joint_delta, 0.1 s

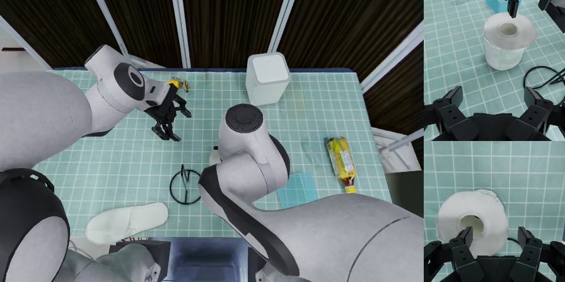R joints 26 -18 7 -158 3 140 71, 317 -52 161, -1 -1 -100, -100 -6 1, 64. L joints -18 3 15 -137 -44 121 88, 441 109 169, -17 -58 -80, -96 28 0, 85. Camera 122 0 862, 37 2 -93, 6 -100 1

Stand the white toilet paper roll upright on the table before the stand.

R498570505484497590505501
